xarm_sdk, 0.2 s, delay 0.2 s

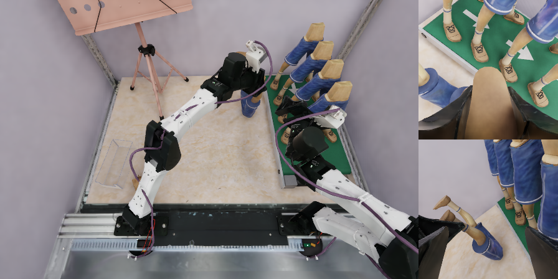R 328 -250 296, 93 -34 10, -22 -78 -58, 92. L 473 -157 245, 51 -80 -32, -79 -58 19, 36. Camera -117 19 860, 50 3 -87, 0 -100 -4
right.set_servo_cartesian([327.7, -249.9, 296.3, -80.0, -53.7, -118.3])
right.set_gripper_position(847)
left.set_servo_cartesian([473.5, -157.1, 245.1, 149.3, -68.2, -24.7])
left.set_gripper_position(328)

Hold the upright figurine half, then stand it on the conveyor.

right.set_servo_cartesian([345.0, -236.9, 301.3, -81.3, -48.5, -116.4])
right.set_gripper_position(850)
left.set_servo_cartesian([524.5, -87.8, 323.0, 112.1, -51.3, 39.1])
left.set_gripper_position(0)
